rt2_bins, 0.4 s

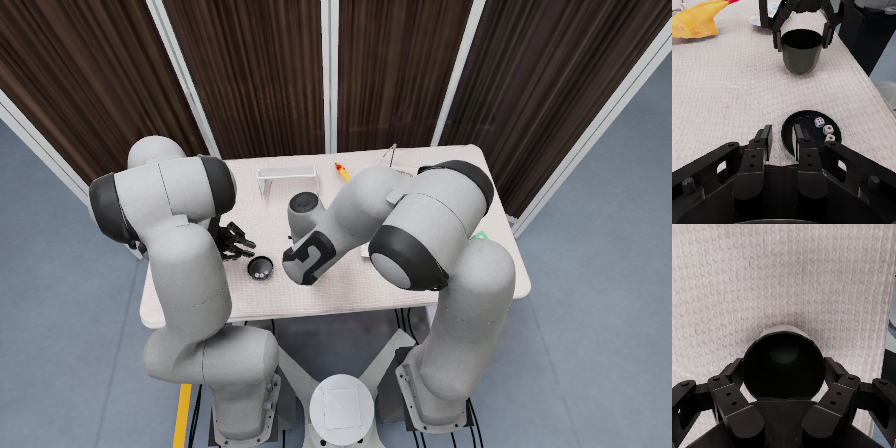R 322 59 57, 0 -1 -100, -100 0 0, 77. L 380 251 67, -8 -79 -61, -99 11 0, 22. Camera -192 21 1113, 52 -4 -85, -7 -100 0

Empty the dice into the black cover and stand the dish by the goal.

0 128 117 173 128 128 128 1 126 114 110 128 128 128 188
